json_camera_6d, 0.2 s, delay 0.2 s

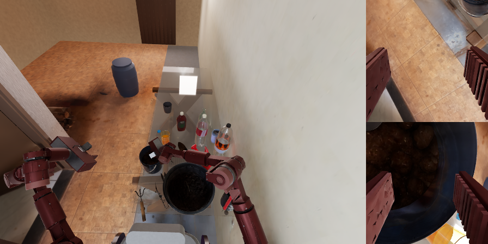R -201 214 1127, -47 29 84, -51 -86 1, 40. L -439 147 786, 1 16 99, 76 64 -11, 51. Camera 1160, 3 -68 -73
{"right": {"position": [-0.201, 0.214, 1.127], "rotation": [-0.722, 0.424, -0.547, -0.512, -0.859, 0.009], "gripper": 0.040}, "left": {"position": [-0.439, 0.147, 0.786], "rotation": [0.650, -0.751, 0.117, 0.760, 0.641, -0.109], "gripper": 0.051}}

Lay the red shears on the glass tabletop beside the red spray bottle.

{"right": {"position": [-0.115, 0.234, 1.079], "rotation": [-0.690, 0.569, -0.448, -0.689, -0.706, 0.165], "gripper": 0.040}, "left": {"position": [-0.439, 0.147, 0.786], "rotation": [0.651, -0.750, 0.117, 0.759, 0.642, -0.110], "gripper": 0.050}}
